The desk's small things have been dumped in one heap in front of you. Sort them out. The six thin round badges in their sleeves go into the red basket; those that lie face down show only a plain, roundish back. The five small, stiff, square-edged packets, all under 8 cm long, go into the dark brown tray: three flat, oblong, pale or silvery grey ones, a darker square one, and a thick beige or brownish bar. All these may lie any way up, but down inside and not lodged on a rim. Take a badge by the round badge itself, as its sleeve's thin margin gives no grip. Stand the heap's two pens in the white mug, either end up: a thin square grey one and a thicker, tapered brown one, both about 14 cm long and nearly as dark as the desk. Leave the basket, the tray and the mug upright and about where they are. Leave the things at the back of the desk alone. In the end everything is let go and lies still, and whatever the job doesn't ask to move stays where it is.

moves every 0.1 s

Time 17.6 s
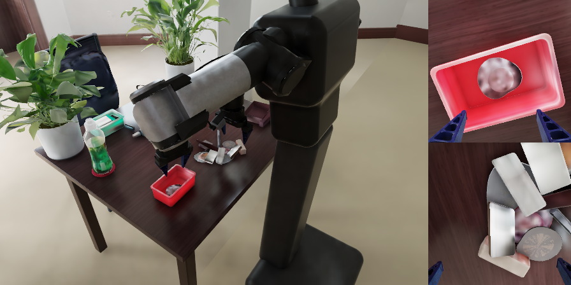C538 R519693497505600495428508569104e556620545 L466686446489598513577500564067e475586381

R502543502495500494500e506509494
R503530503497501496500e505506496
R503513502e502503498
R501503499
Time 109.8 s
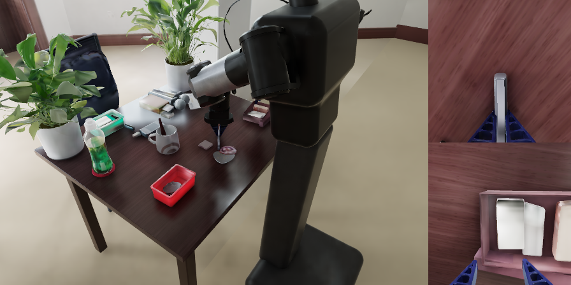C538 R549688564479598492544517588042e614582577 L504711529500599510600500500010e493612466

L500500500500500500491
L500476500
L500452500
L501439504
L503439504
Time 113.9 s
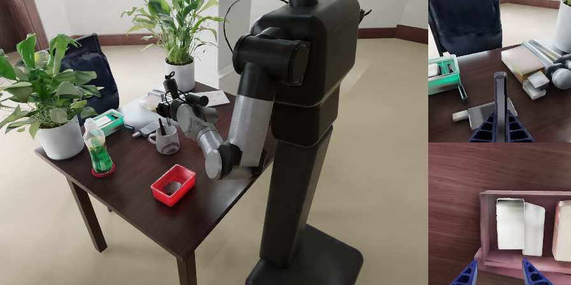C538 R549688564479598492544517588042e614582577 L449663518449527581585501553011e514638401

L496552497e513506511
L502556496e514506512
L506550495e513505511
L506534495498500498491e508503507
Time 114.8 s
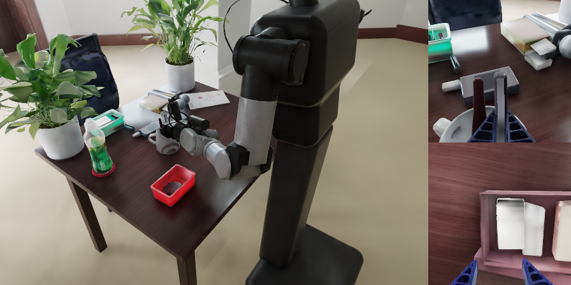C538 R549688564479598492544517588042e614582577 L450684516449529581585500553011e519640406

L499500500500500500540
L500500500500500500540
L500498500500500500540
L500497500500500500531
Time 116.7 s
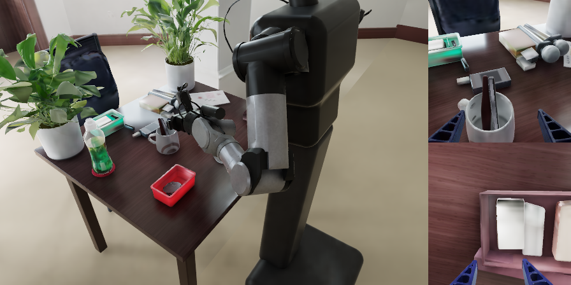C538 R549688564479598492544517588042e614582577 L464663498451532581585497553070e527631383

L514513529499503490500e482511518
L522516537497506487500e477512524
L530518543496509486500e473512530
L539518547494511485500e469511535
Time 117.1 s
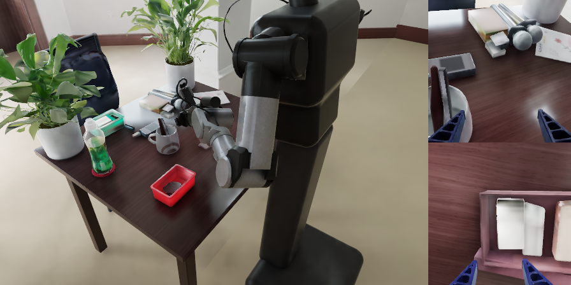C538 R549688564479598492544517588042e614582577 L474670513466544583587482546070e518635393

L549519546490513485500e466509541
L556517542487516487500e464505545
L561516534485519488500e464501547
L563516523482521491500e465496549
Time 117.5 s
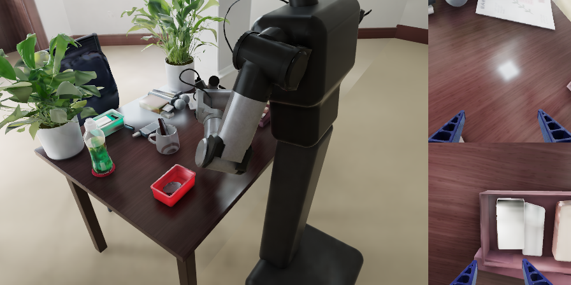C538 R549688564479598492544517588042e614582577 L498678528496565576591471530070e504637411

L559516509479521495500e466490551
L552514496477522499500e468485551
L541512484476522503500e472481550
L527510476475520507500e476478548
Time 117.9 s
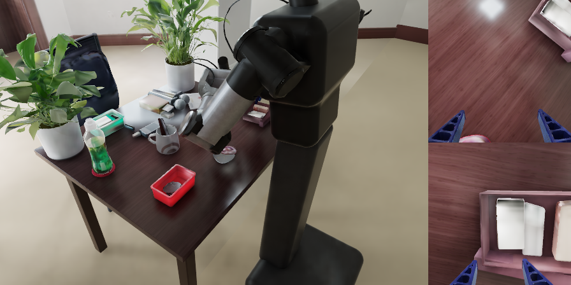C538 R549688564479598492544517588042e614582577 L519684524517586547596476510070e492631431

L514508470476518510500e480476545
L502503468477516511500e483474539
L492499467479514512500e487475535
L486496473483511513500e490477529
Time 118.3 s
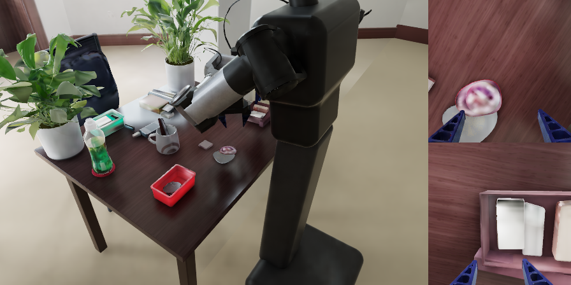C538 R549688564479598492544517588042e614582577 L520685511510599514599491494070e486622446

L485495477486508511500e493480523
L487494484489506509500e496485517
L490496491494504506500e498491511
L496498497498502502500e499496504
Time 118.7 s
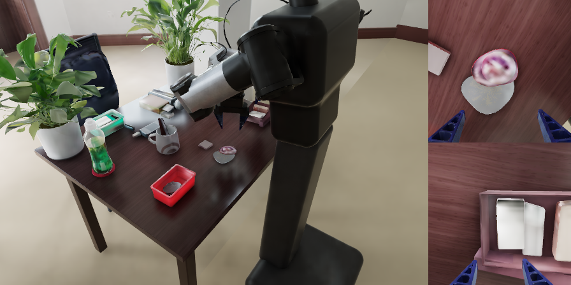C538 R549688564479598492544517588042e614582577 L516684505500600501599500487070e484616452

L497500499
L498500500
L498500501
hold
hold
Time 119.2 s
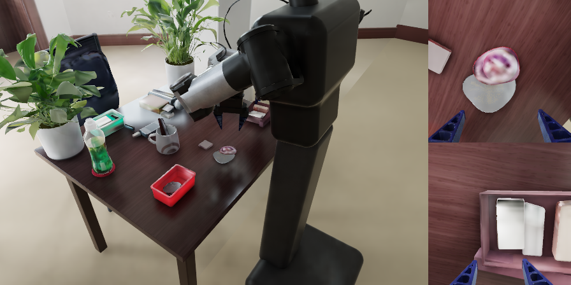C538 R549688564479598492544517588042e614582577 L516684504500600500599500487070e484616452

hold
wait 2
L500506501501500500500e500502497
L500521503504501499500e501508490
L499539502506503498500e502515480
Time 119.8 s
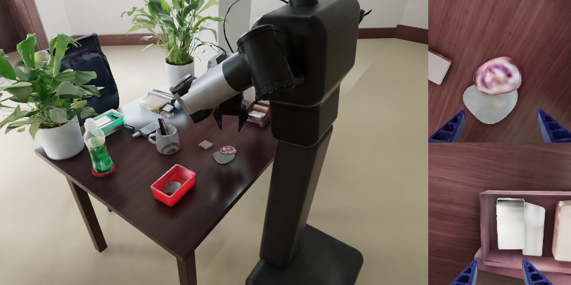C538 R549688564479598492544517588042e614582577 L516689507501600505599500485070e484618450

L499550498508505497500e503518473
L500551494508507498500e504518471
L501544491506507499500e505515474
L503529492504504499500e504510483
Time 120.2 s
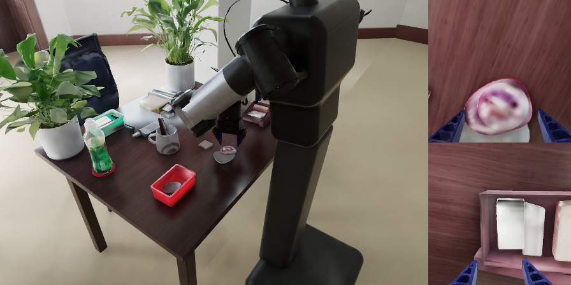C538 R549688564479598492544517588042e614582577 L515707506504599516597500476070e486624440

L501513494e502504492
L501504497
hold
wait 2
L500503499
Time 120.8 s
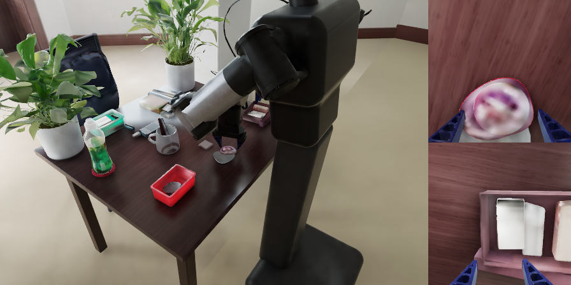C538 R549688564479598492544517588042e614582577 L516709505505598517597500475070e486625438

L500504499
L500505499
L501506499
L501506499
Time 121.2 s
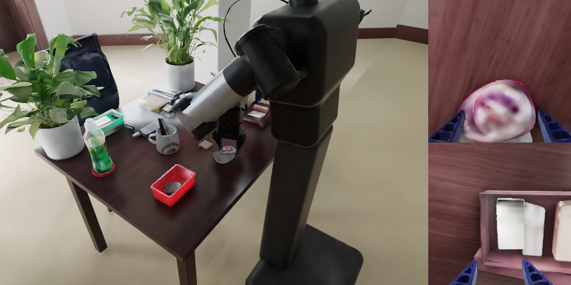C538 R549688564479598492544517588042e614582577 L515711505505598517597500475070e486625438

L501503499
hold
hold
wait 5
L500501499500500500466
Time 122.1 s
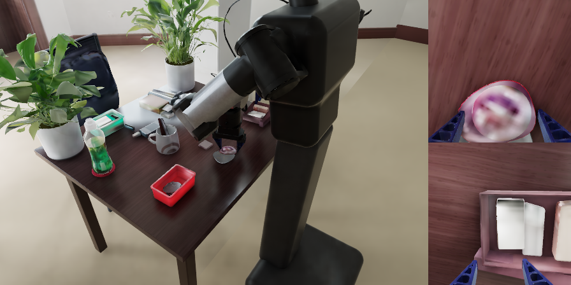C538 R549688564479598492544517588042e614582577 L516711505505598517597500475064e487625438

L500501499500500500466
L500501498499500500478
L500501498499500500481
L500501498499500500481
L500501498500500500481
L500477498
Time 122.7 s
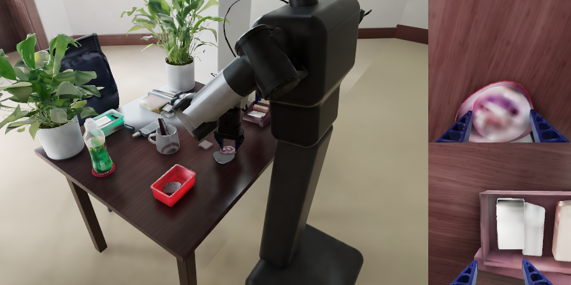C538 R549688564479598492544517588042e614582577 L516710504505599517597500476055e486625438

L500453498
L497450502
L494462498
L492468493
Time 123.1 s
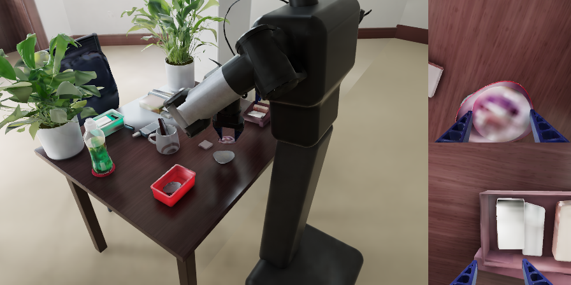C538 R549688564479598492544517588042e614582577 L514695502505599516597499475055e481621437

L492467494
L494479498
L498492501
L500498501
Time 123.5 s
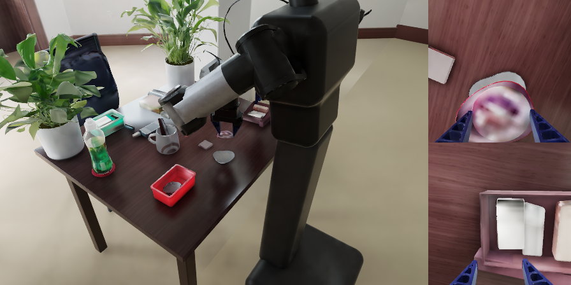C538 R549688564479598492544517588042e614582577 L512687501505598517597500475055e478618435

L500498501
L500498501
L500498501
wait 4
L496501497500498499490e499500496
L487503490499492498490e496499484
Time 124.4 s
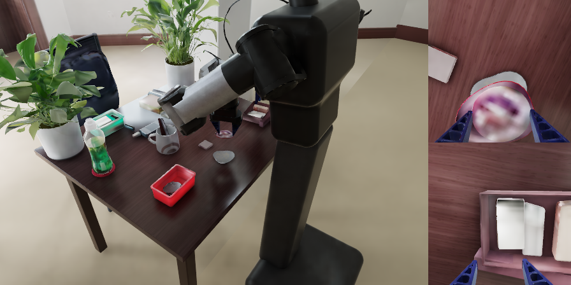C538 R549688564479598492544517588042e614582577 L512687501505598517597500476055e477617435

L474508479499483496490e493498467
L463510469500476495490e491496451
L453510457499472495490e493491440
L448508448499470496490e496484434
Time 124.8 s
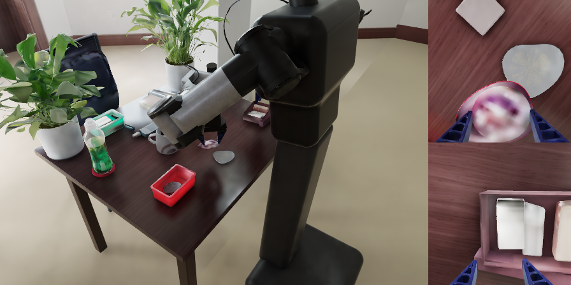C538 R549688564479598492544517588042e614582577 L494690486505598519599493513055e474614414

L445505440499469499490e499476432
L447500435498470501490e503470436
L452495436498473502490e506465443
L458491441498478504490e507463453
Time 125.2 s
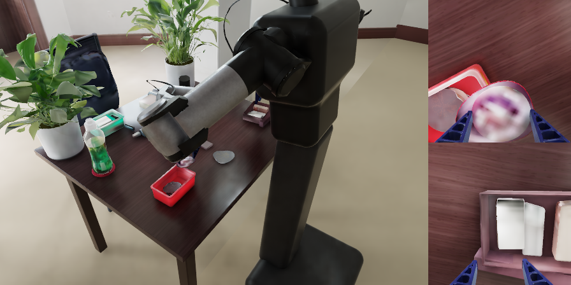C538 R549688564479598492544517588042e614582577 L472689460495598517585495552055e475602390

L466490449498483504490e507465464
L477491462498488503490e506472475
L487494477499493502490e504483486
L496498491e502493494
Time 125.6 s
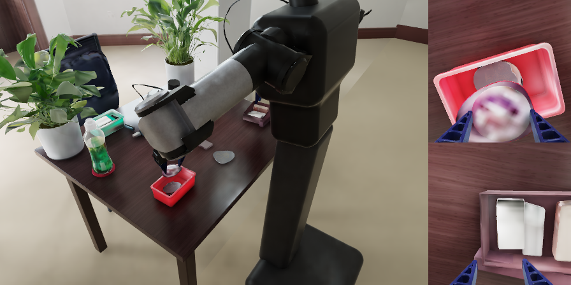C538 R549688564479598492544517588042e614582577 L463686447489598513577500564055e477592380

L501500497
hold
hold
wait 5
L499518501e502513503
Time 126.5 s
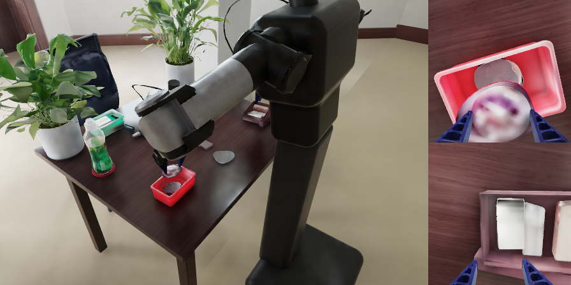C538 R549688564479598492544517588042e614582577 L463687447488598514576500565055e478592380

L500551501500498500490e508535508
L504560496e511539510
L506534493e507520505
L500509497
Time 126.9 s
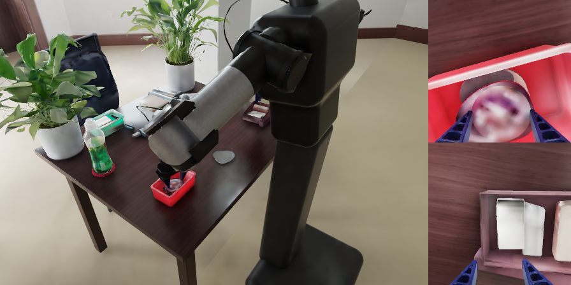C538 R549688564479598492544517588042e614582577 L465703447489598513575500566055e480602382

hold
hold
hold
hold
L499499500500500500514
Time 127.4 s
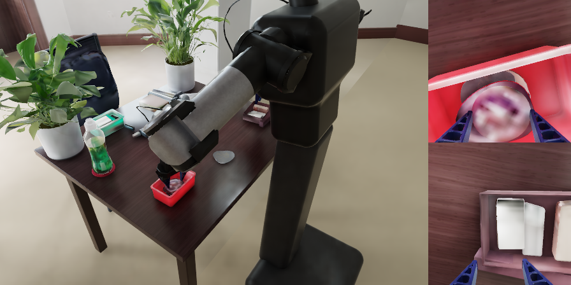C538 R549688564479598492544517588042e614582577 L464703447489598513575500566056e480603382

L499499500500500500513
L500498500500500500510
L500496500
L500481500
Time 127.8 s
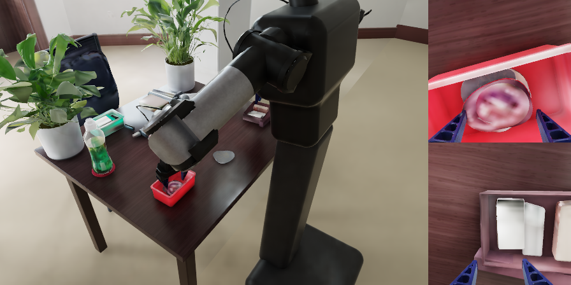C538 R549688564479598492544517588042e614582577 L465701446489599513575500566067e480601382

L500467501
L499460503
L500461502
L499476502
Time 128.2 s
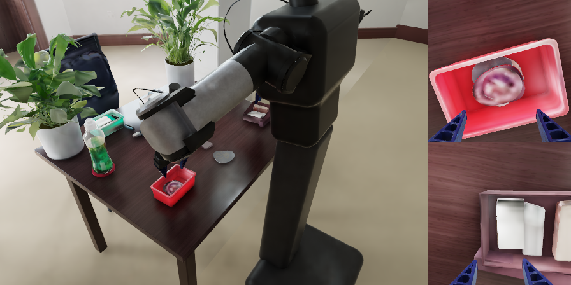C538 R549688564479598492544517588042e614582577 L464688446489598513575500566067e478593380

L499492502
hold
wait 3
R497501499499499500500e497502500
R490503496499496500500e492508501
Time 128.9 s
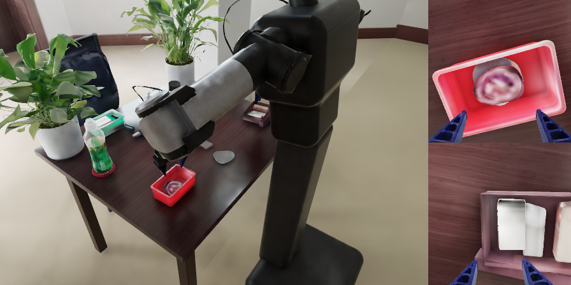C538 R548689564480597491542517589042e613584577 L464687447489598513575500566067e478592380

R479506491500492501500e483516502
R468508485500487501500e474522502
R460509480500483501500e464526501
R453508475500480501500e455528498
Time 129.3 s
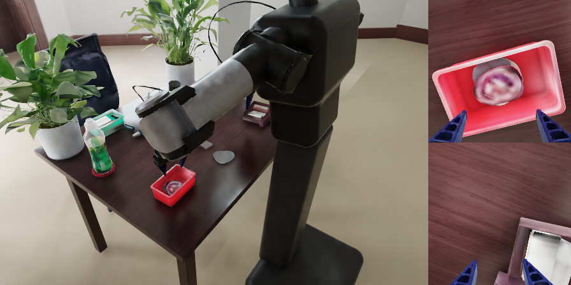C538 R534692556481597486523518596042e601592577 L464687447489598513575500566067e477592380

R449506470501476501500e447526494
R445503464502473501500e439523490
R446499460503471500500e434517484
R448495457505469499500e432511478
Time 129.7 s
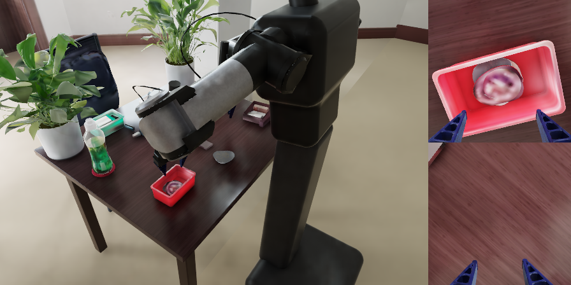C538 R513693540487598482483515597042e577601571 L464687447489598513575500566067e477592380

R452492457506469499500e432505472
R458489457507469498500e436499468
R465487461509471498500e442495465
R471485464510473498500e450492464
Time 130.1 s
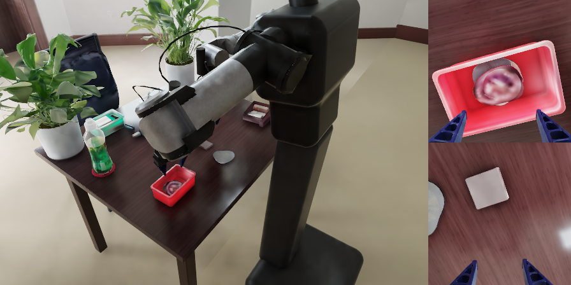C538 R497688523497599489443507582042e552601558 L464687447489598513575500566067e477592380

R477486470509476498500e460491465
R482488475508480499500e469491470
R488491484507486499500e478492477
R494494491505492499500e487495485
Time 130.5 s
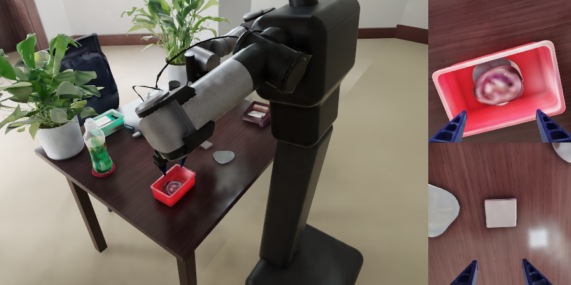C538 R491684513500600499424500565042e540598547 L464687447489598513575500566067e477592380

R497497498502497500500e495498494
hold
hold
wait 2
R498514499e500507494
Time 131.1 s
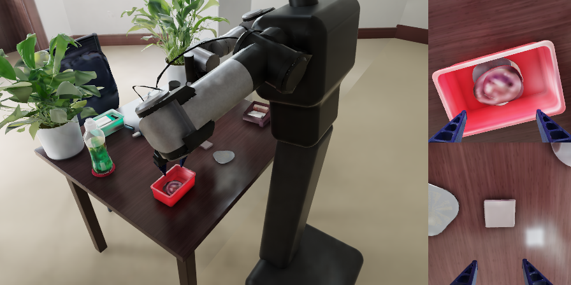C538 R490684513499600500423499563042e539599545 L464687447489598513575500566067e477592380

R497545498499501499500e500521483
R502568499e502531474
R505558504501501499500e503526478
R504527504e502512490
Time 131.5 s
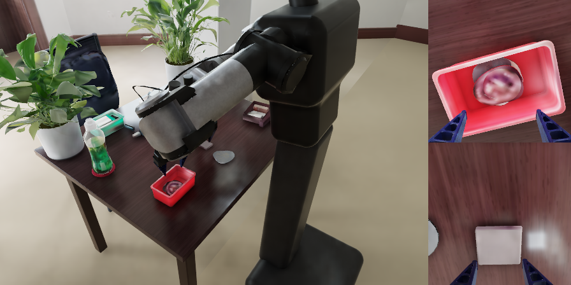C538 R490705513500600500423500564042e540607538 L464687447489598513575500566067e477592380

R501506501
hold
hold
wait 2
R500503500500500500518
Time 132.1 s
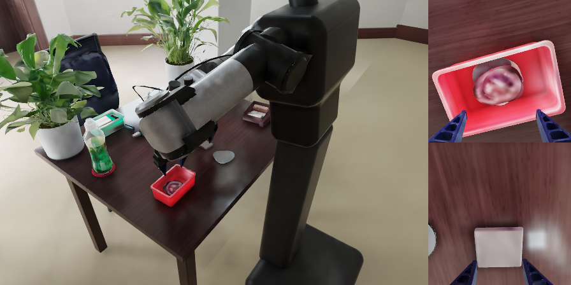C538 R490706513500600500423500564046e540608538 L464687447489598513575500566067e477592380

R500505500500500500518
R501506500500500500511
R501507500
R501507500
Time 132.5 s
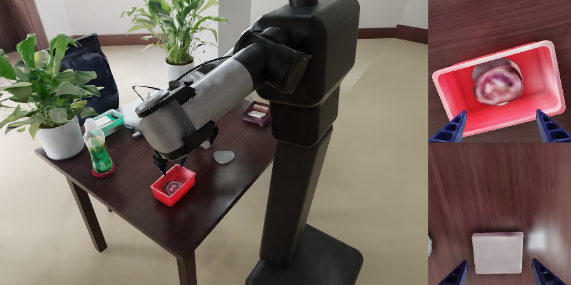C538 R490708513500600500423500564060e540609537 L464687447489598513575500566067e477592380

R501507500
R501507500
R502507500
R501507501
